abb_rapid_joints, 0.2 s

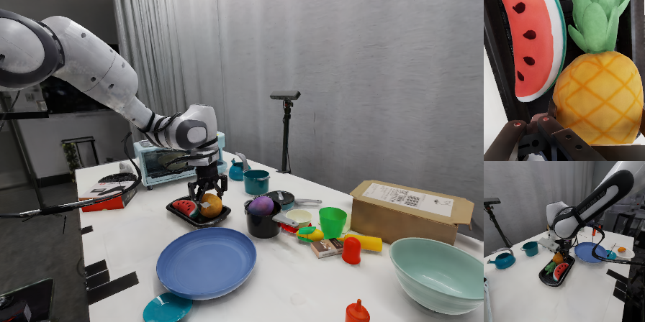R joints 20 43 -1 -87 1 130 107, 665 234 49, -2 0 -100, 100 4 -2, 72. Camera 353 -469 440, 52 80 -29, 83 -56 -5
MoveAbsJ [20.4,43.0,-1.4,-87.4,0.8,129.7,107.1], vmax, fine, tool0;
g_MoveTo 72.4;

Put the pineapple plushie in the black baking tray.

MoveAbsJ [20.6,43.0,-1.5,-87.9,0.8,130.7,107.4], vmax, fine, tool0;
g_MoveTo 32.6;
